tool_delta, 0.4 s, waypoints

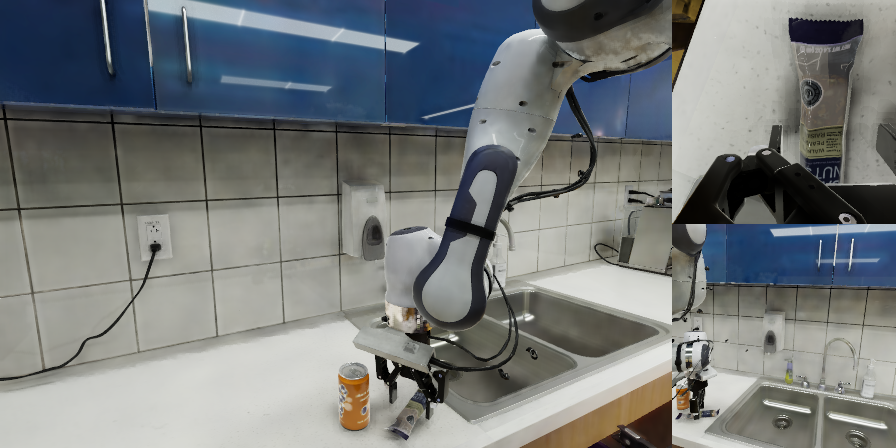R 133 433 577, 2 100 1, -79 1 61, 70. Camera 450, 0 13 99, 100 3 0

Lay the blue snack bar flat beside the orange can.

R502498502499500500501
